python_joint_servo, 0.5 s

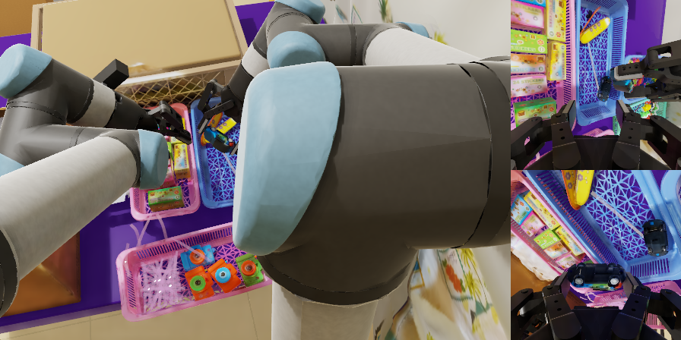R joints -185 -71 104 -104 -60 19, 513 15 120, -24 52 -82, -53 -78 -34, 63. L joints -191 -81 125 -148 -124 -23, 486 99 147, 9 -59 -80, 10 -79 60, 48. Camera -2 -3 806, 54 -5 -84, -10 -99 0
right.servo_j([-3.230, -1.233, 1.814, -1.817, -1.048, 0.329])
right.gripper.move(0.063)
left.servo_j([-3.333, -1.415, 2.176, -2.578, -2.172, -0.399])
left.gripper.move(0.048)

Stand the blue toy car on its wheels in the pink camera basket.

right.servo_j([-3.296, -1.226, 1.845, -1.770, -0.901, 0.604])
right.gripper.move(0.048)
left.servo_j([-3.319, -1.343, 2.186, -2.734, -2.301, -0.450])
